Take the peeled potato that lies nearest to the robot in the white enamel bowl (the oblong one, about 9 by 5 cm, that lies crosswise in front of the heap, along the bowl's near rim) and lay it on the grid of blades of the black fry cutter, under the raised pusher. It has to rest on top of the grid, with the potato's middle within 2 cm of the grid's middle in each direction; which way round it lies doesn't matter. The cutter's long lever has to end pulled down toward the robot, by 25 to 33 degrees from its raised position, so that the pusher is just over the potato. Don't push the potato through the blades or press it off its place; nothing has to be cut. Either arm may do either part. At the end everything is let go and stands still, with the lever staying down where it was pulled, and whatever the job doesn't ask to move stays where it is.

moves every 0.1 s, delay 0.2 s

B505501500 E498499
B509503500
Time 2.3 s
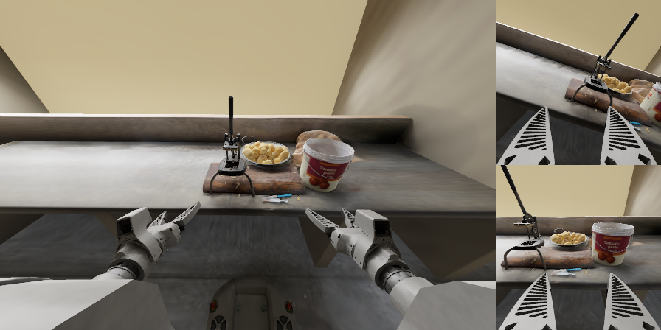C532 R572601335501537593600501499119e549558174 L442600338501536593595471510119e454558174 E500533

B514504500
B518505500
B520506500
B520507500
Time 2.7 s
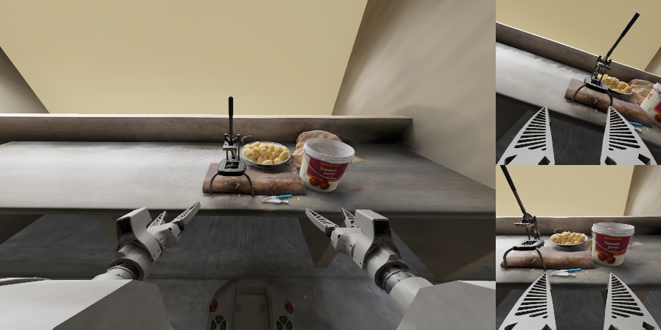C532 R572601335501537593600501499119e549558174 L442600338501536593595471510120e454558174 E500533

B521507500
B521507500
B521507500
B521507500
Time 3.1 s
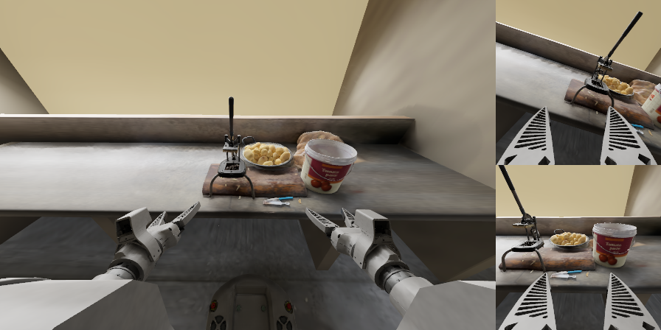C533 R572604338499536593600501500119e551561176 L441603338499536593595472512120e456561174 E500533

B520507500
B520507500
B520507500
B520507500
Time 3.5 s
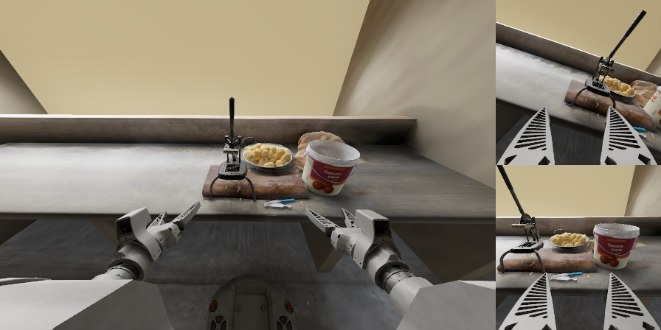C532 R570606334499536593600501500119e550563172 L440605335499536593595472512120e455563171 E500533

B521507500
B521507500
B521507500
B521507500
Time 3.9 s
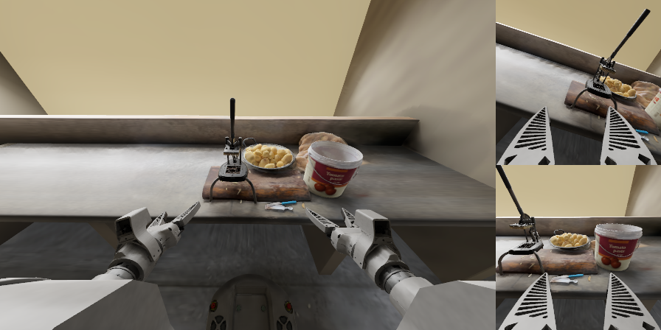C533 R569602333498536593600501501119e550559171 L438600332498536593595472513120e455559168 E500533

B520507500
B520507500
B520507500
B520507500
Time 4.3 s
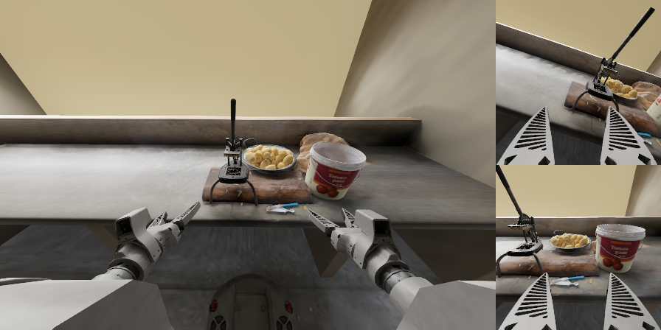C532 R573605339500536593600501499119e550563178 L443604341500536593595472511120e456562178 E500533

B521507500
B521507500
B521507500
B521507500
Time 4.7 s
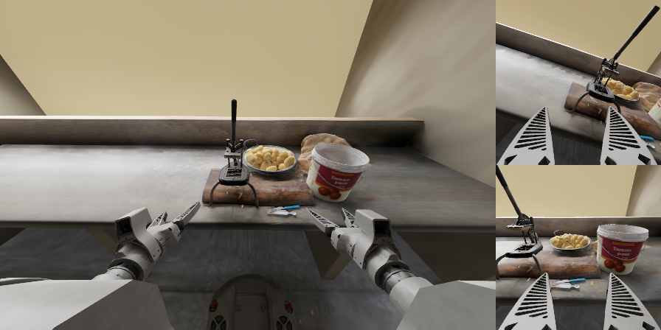C533 R569608335500536593600501499119e547565174 L439607337500536593595472511120e452565173 E500533

B520508500
B520508500
B520508500
B521507500
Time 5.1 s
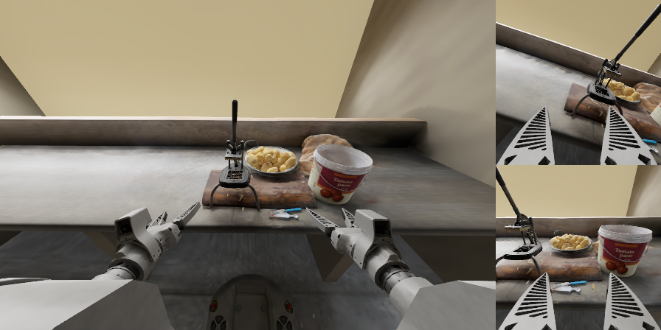C533 R572604340499536593600501500119e552561178 L441602340499536593595472512120e457560177 E500533

B521507500
B521507500
B521507500
B520507500
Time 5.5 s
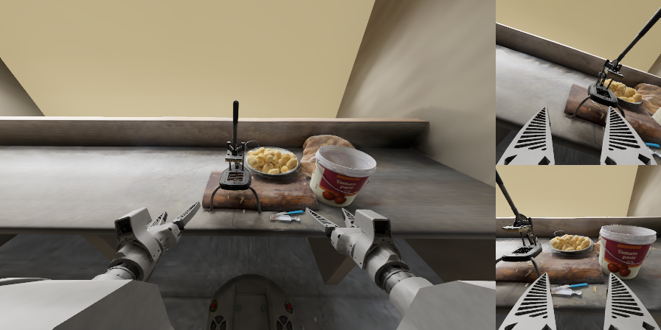C533 R570600336500536593600501500119e548557174 L439599337500536593595472511120e453557173 E500533

B520507500
B520507500
B520507500
B521507500
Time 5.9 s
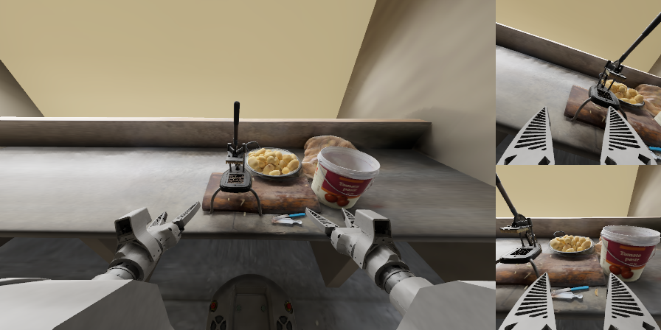C533 R569600334500536593600501500119e547558172 L438599336500536593595472511120e452557172 E500533

B521507500
B521507500
B521507500
B521507500
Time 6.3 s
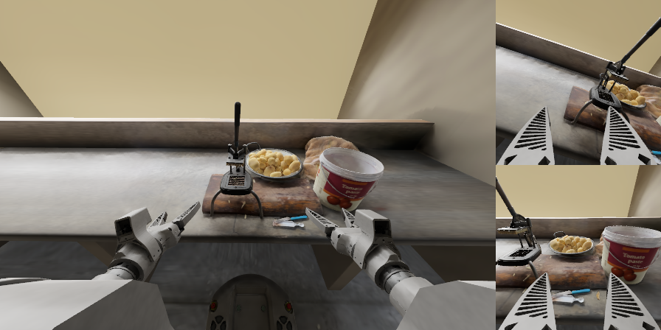C533 R571605337499536593600501500119e551563175 L441604337499536593595471512120e456562174 E500533

B520507500
B520507500
B520507500
B520507500
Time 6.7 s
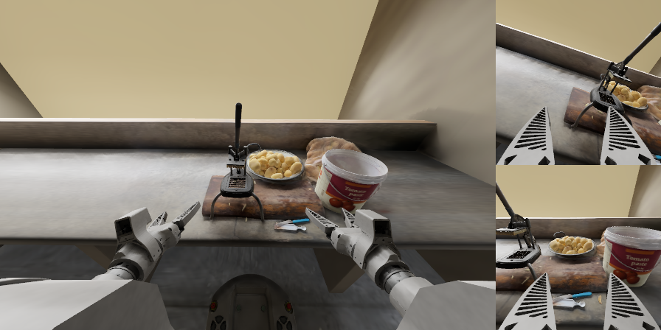C533 R573602340499536593600501500119e553559178 L443601341499536593595471512120e458559177 E500533

B521507500
B521507500
B521507500
B521507500
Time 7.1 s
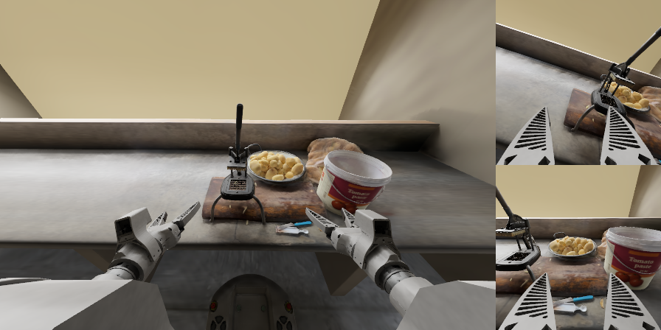C533 R571608335501536593600501499119e549565173 L441606337500536593595471511120e454564173 E500533

B521507500
B520508500
B520508500
B520508500
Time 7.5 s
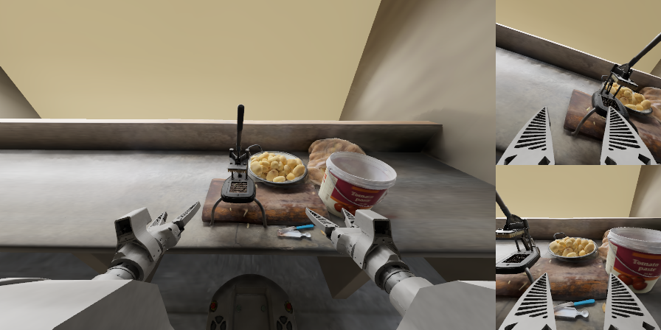C533 R569601335500536593600501499119e547558173 L439599337500536593595471511120e452558173 E500533

B521507500
B521507500
B521507500
B521507500
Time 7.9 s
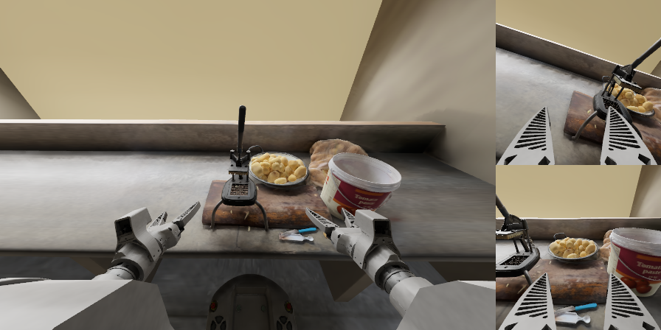C533 R570605337499536593600501501119e550562175 L440604337499536593595471512120e456562173 E500533

B520507500
B520507500
B520507500
B521507500
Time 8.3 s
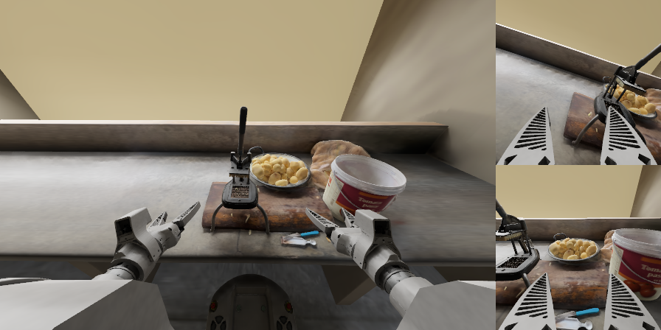C533 R573606330500536593600501500119e552563168 L443605331500536593595471511120e457563168 E500533

B521507500
B521507500
B516506500
B511505500
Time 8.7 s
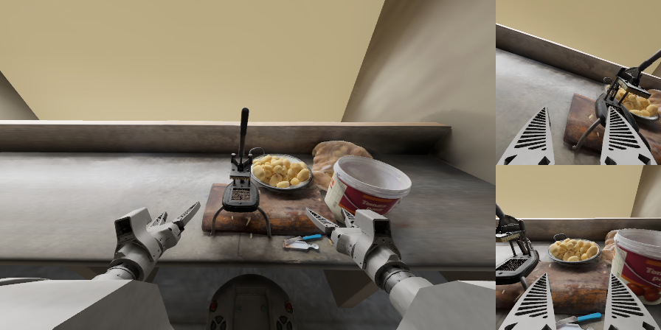C533 R569607338499536593600501501119e550564176 L439605338499536593595471512120e455563174 E500533

B506503500
hold
hold
hold
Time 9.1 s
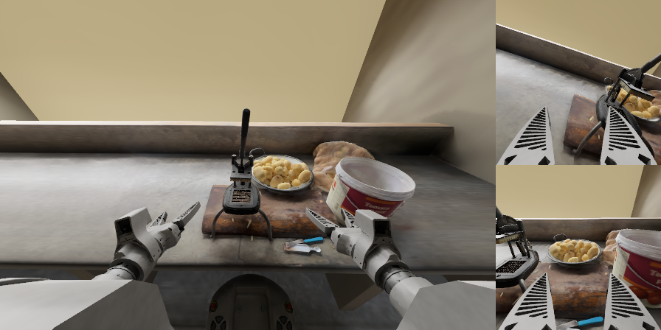C533 R570605337499536593600501501119e551563176 L440604337499536593595471512120e456562174 E500533

hold
R497505511498501499489
R494509522497502498489
R489511538496502496500
R487514549495503494500
R486513555495503494500
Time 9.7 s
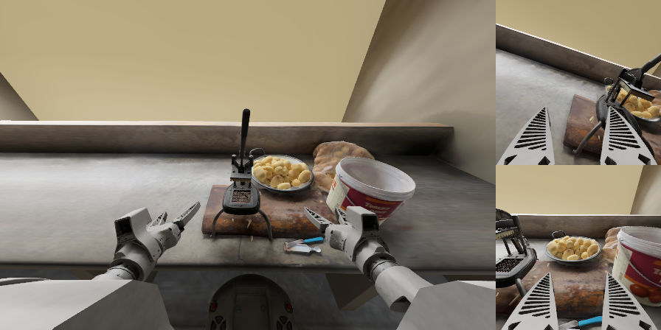C533 R568609342502541591600499499107e551571182 L440604337499536593595471512120e456562174 E500533

R486512558495503494500
R487512559495504494500
R487512559495504494500
R487513558495504494500
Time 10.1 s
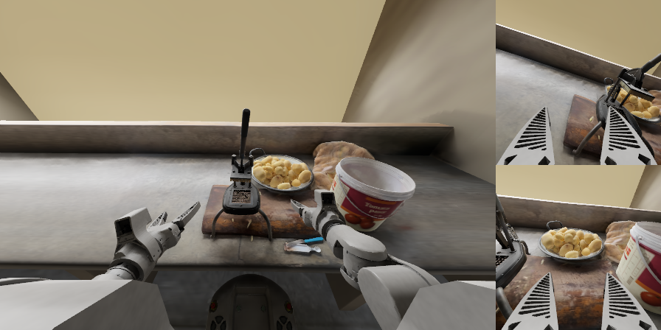C533 R562618362509549587599491494107e551594209 L440604337499536593595471512120e456562174 E500533

R487513557495504494500
R486514556495504494500
R485514556494504494500
R487516556493504495500
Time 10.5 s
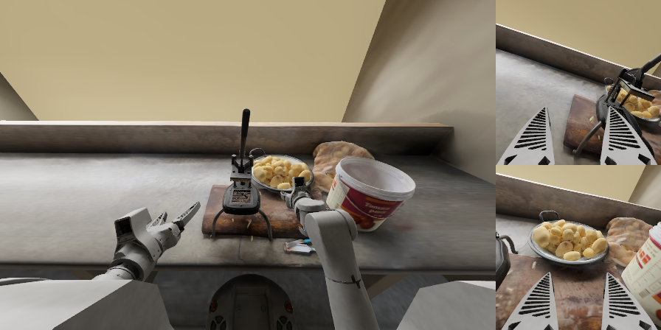C533 R557626383519555581598481490107e543601239 L440604337499536593595471512120e456562174 E500533

R489517556492505495500
R499519552491505497500
R501518550492503500500
R504512538495502501500
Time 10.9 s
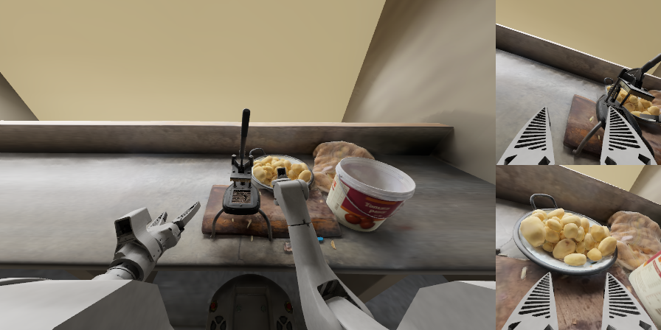C533 R553637404529563572595472487107e534596264 L440604337499536593595471512120e456562174 E500533

R503507527496501501500
R502501514
R500496507e505499507
R500497503e505502502
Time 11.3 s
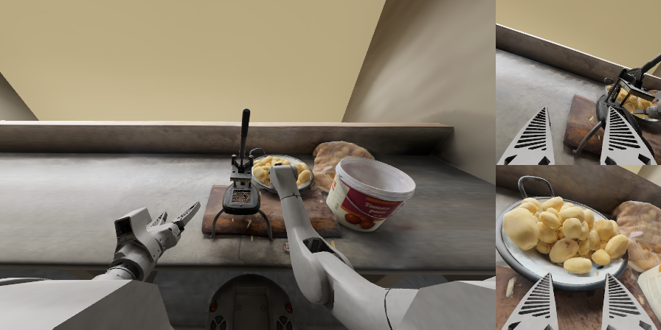C533 R555644416530570565595472486107e531588281 L440604337499536593595471512120e456562174 E500533

R503497502
R500498501
R500498501
hold
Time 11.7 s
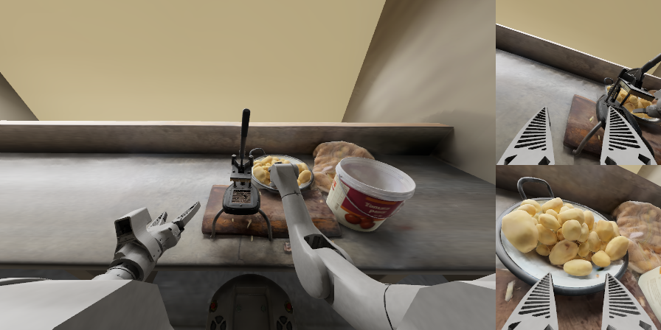C533 R555643417530570565595472486107e532588283 L440604337499536593595471512120e456562174 E500533

hold
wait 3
R502506505501501501500
R504513511
R509520516500503501500
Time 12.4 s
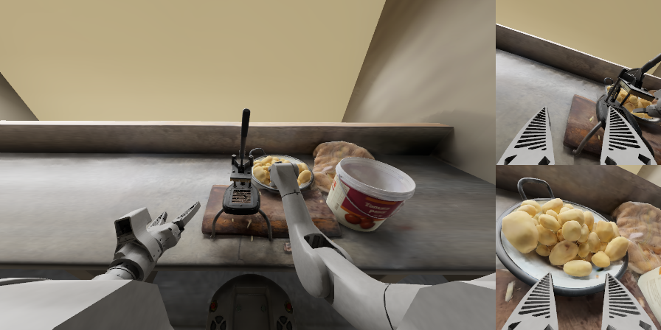C533 R555643417530569565595472486107e533588283 L440604337499536593595471512120e456562174 E500533

R510520519500503501500
R505513515e510496513
R505511513e512499511
R510511512
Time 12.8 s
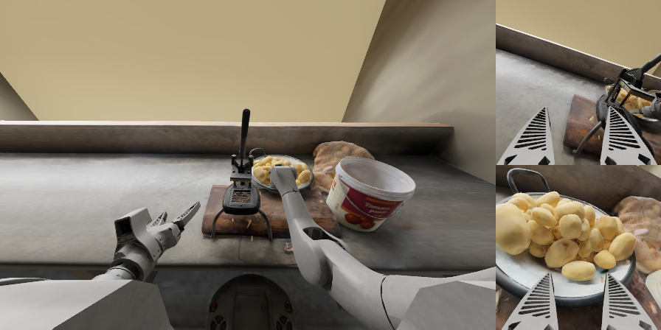C533 R557651423531570564595473484107e534586287 L440604337499536593595471512120e456562174 E500533

R508509510
R505508508
R504507507
R503504505
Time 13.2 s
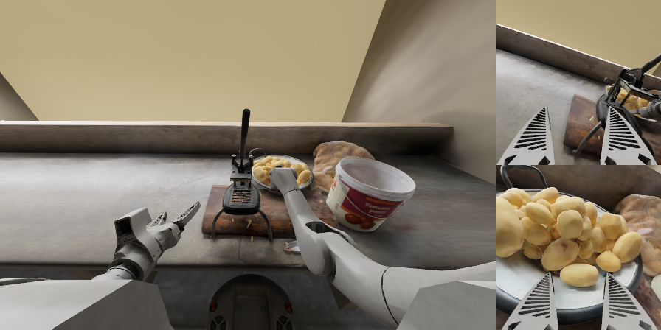C533 R559655427531570565595473484107e537585291 L440604337499536593595471512120e456562174 E500533

R503503504e509501505
R503504505e510501505
R506504505
R504503504
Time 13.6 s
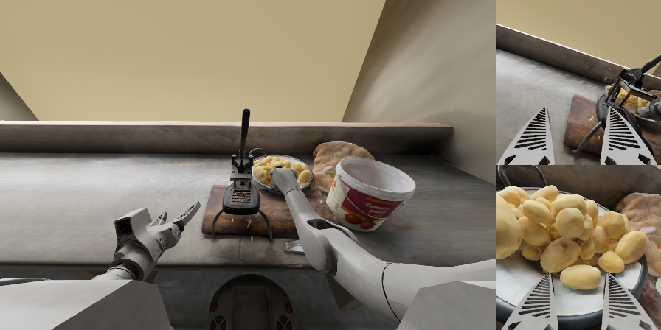C533 R559657428531570565595474484107e539584293 L440604337499536593595471512120e456562174 E500533

R502503504
R501503504
R500502503
hold
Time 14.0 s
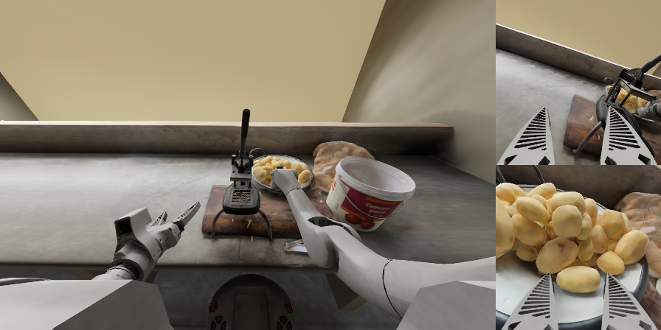C533 R561658430531570565595473483107e540584294 L440604337499536593595471512120e456562174 E500533

hold
hold
R499500500500500500460
R499500500500500500460
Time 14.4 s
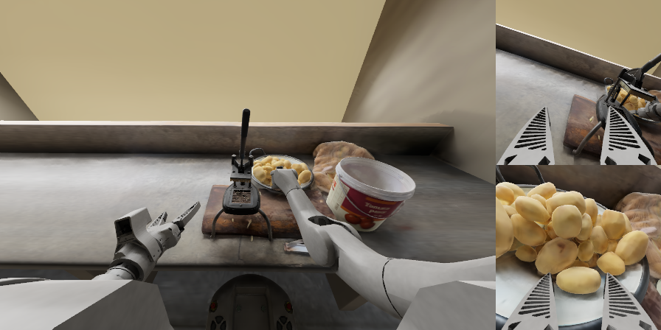C533 R561659430531570565595473483107e540584295 L440604337499536593595471512120e456562174 E500533

R501500500500501500460
R501500500500501500460
R501500500500500500460
hold
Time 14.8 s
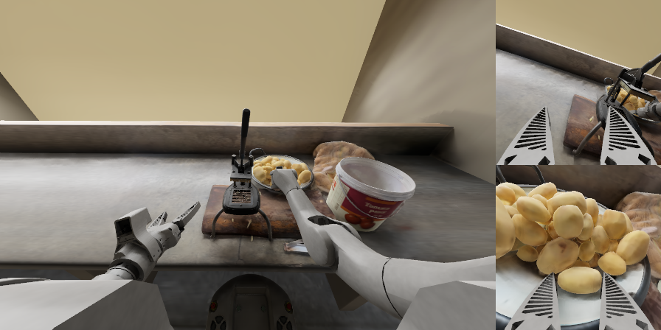C533 R560659430531570565595473483095e540584295 L440604337499536593595471512120e456562174 E500533

hold
R500488499501500500490
R499475497502500499490
R498460493504499499460
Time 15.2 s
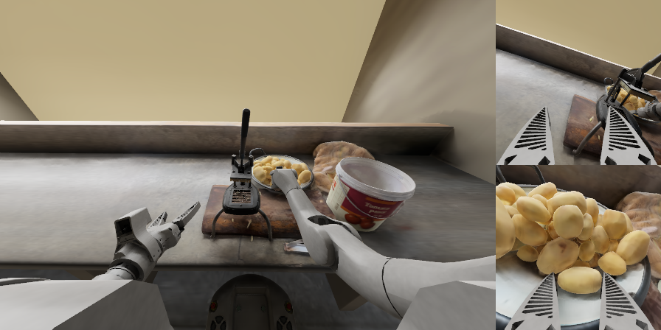C533 R560658430531570565595473483091e540584294 L440604337499536593595471512120e456562174 E500533

R495454487504499499460
R493456478504496501460
R489461470504493503460
R487472458504490506490
